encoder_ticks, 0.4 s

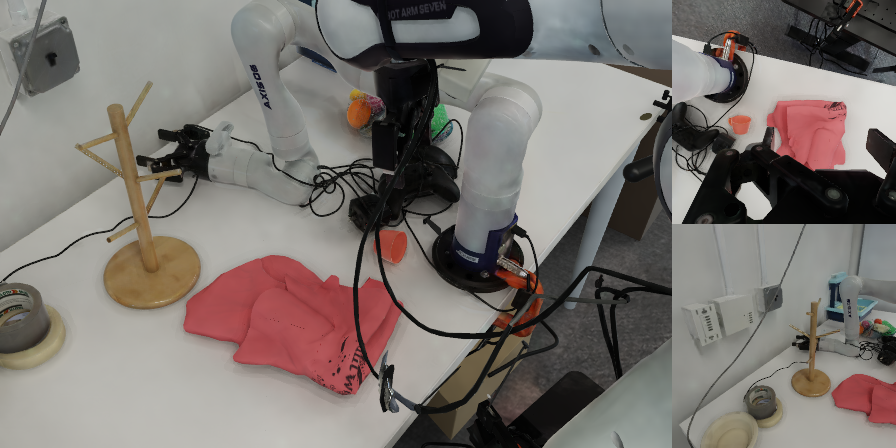R joints -2 -16 -13 -129 -9 108 -34, 421 -139 367, -11 -7 -99, -39 92 -2, 87. Camera -79 414 974, 55 -47 -69, -65 -76 0
2028,1866,1903,576,1950,3279,1666,87

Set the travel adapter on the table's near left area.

2040,2044,1899,673,1909,3315,1551,87
